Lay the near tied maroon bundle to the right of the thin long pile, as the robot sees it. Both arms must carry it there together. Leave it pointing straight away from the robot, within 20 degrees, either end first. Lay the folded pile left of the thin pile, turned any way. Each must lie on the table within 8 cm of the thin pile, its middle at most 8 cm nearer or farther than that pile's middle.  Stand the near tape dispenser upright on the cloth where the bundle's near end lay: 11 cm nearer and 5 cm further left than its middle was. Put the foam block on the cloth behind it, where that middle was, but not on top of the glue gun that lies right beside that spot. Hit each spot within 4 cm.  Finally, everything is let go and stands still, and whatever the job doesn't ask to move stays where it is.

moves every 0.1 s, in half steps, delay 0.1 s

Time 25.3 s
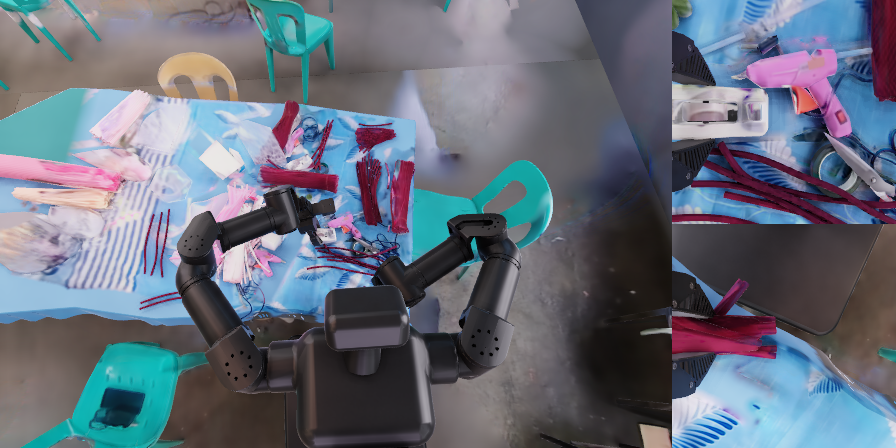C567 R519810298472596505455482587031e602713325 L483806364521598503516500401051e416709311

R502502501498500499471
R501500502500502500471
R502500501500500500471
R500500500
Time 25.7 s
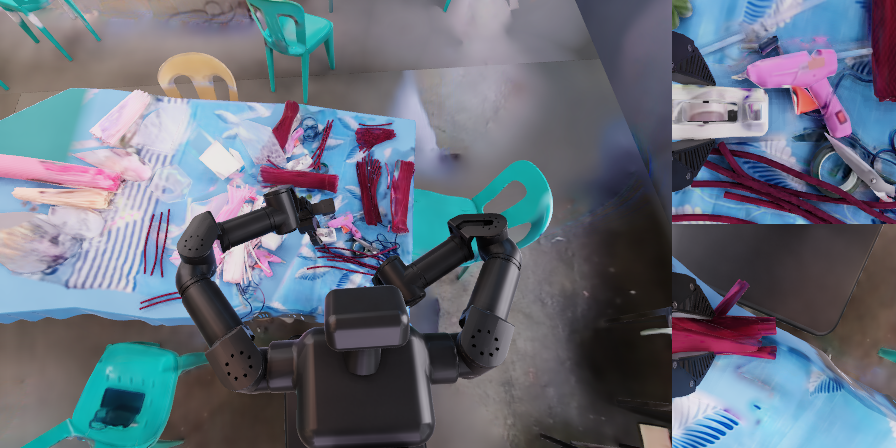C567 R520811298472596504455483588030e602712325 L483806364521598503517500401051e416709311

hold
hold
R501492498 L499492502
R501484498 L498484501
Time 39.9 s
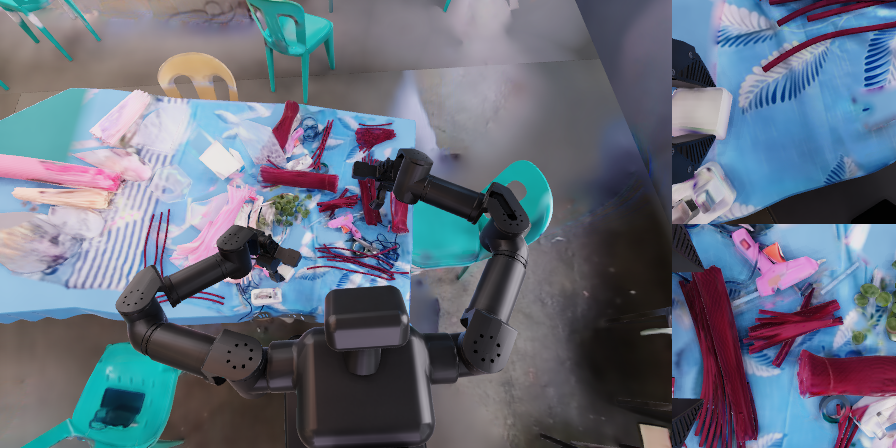C567 R532780397479596518509483598108e602700327 L455805328516598494460501408041e388714276

L500512500
L500506500
hold
hold
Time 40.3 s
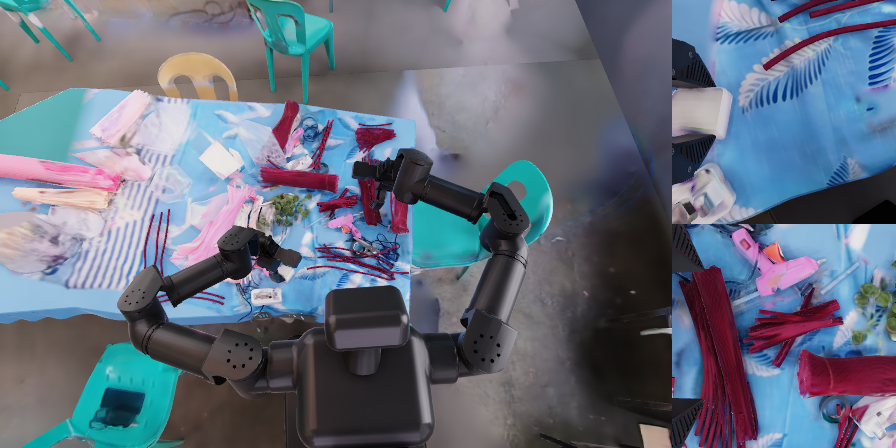C567 R532780397479596518509483598108e602700327 L455807328516598494460501408042e388714276

hold
L500500500500500500522
L500500500500500500522
L500500500500500500519
L500500500500500500509
L500488500
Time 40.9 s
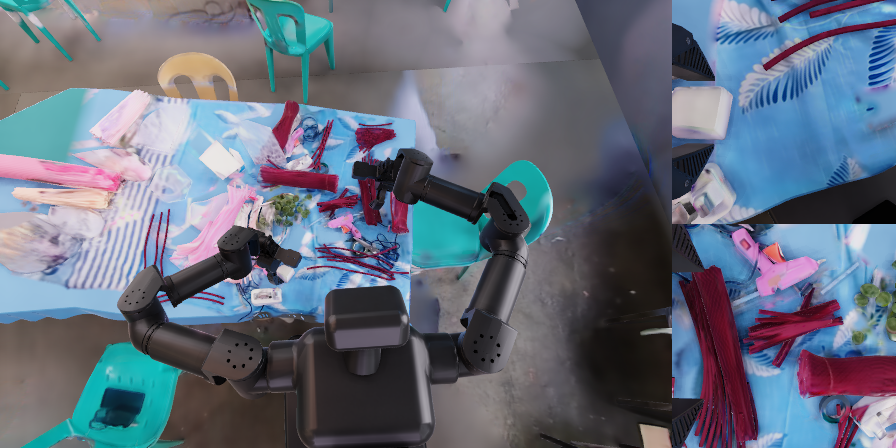C567 R532780397479596518509483598108e602700327 L455807328516598494460501408061e388714276

L500478500
L496454501
L491436502
L476424506502500501540
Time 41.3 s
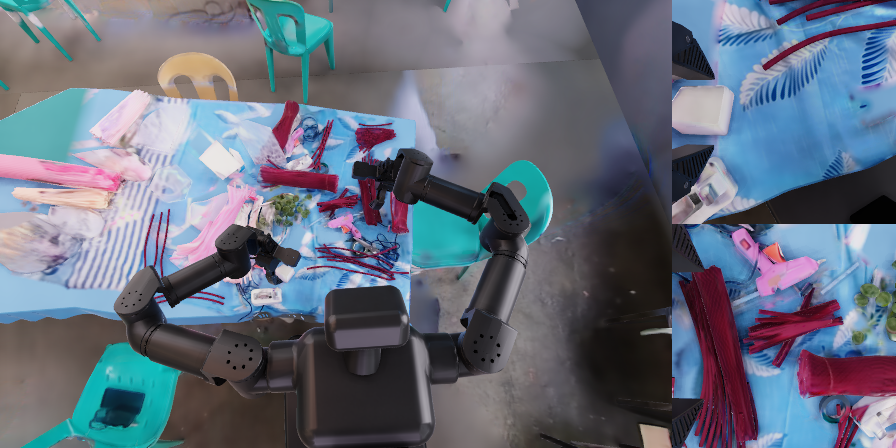C567 R532780397479596518509483598108e602700327 L454801327516598493460500408062e387712275

L463422507502500501540
L450432508502500501538
L444440508502500499520
L453458506502498501508
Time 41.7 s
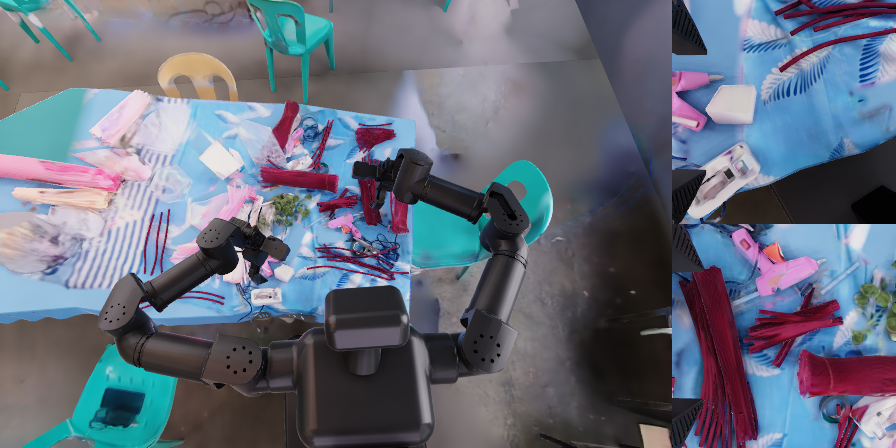C567 R532780397479596518509483598108e602700327 L446787327516598493459500409103e384708269

L467470508
L487484503
L493492502
hold
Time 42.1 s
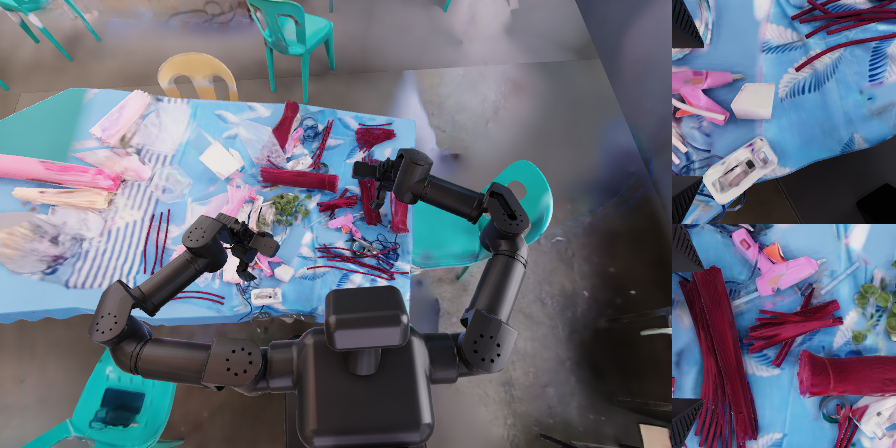C567 R532780397479596518509483598108e602700327 L441783328516599494459501409108e383706265

hold
hold
hold
hold
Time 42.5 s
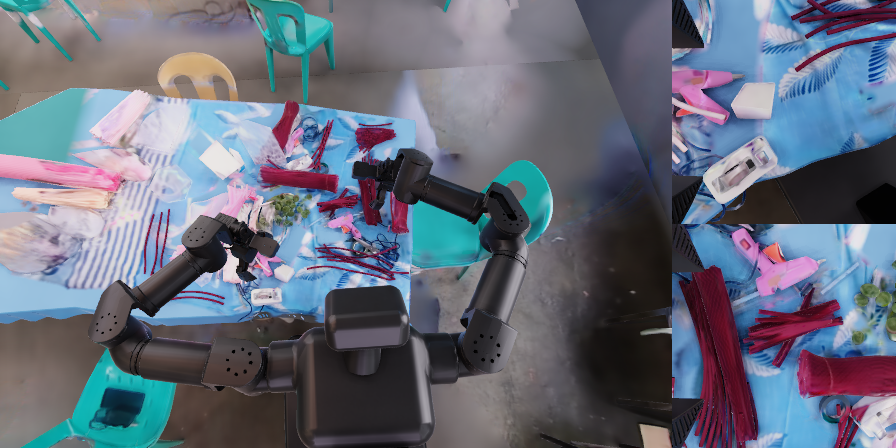C567 R532780397479596518509483598108e602700327 L441782328516599494459501409108e383706265

hold
hold
hold
hold
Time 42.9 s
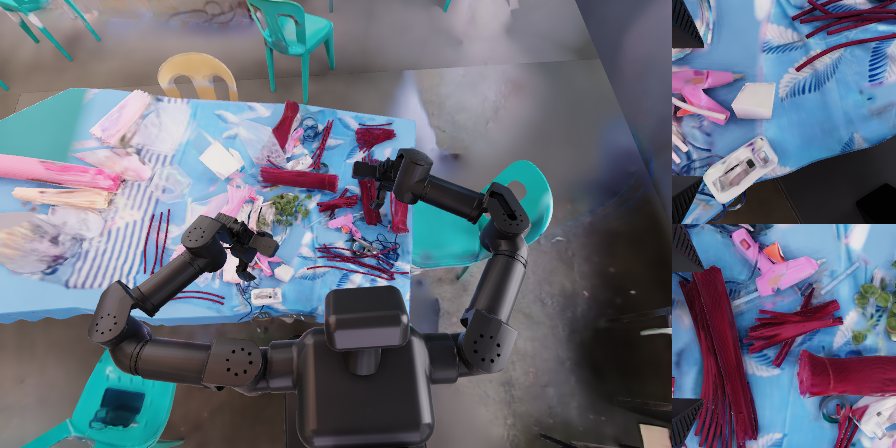C567 R532780397479596518509483598108e602700327 L441782328516599494460501409108e383705265

hold
hold
hold
hold
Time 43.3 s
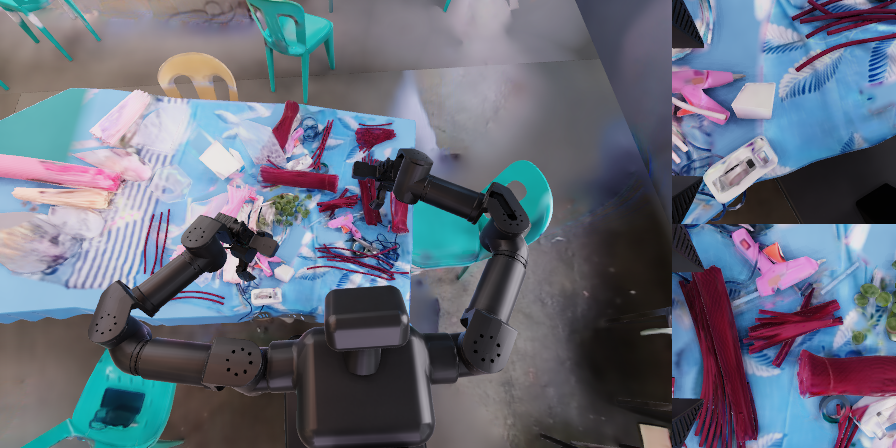C567 R532780397479596518509483598108e602700327 L441782328516599494460501409108e383705265

done
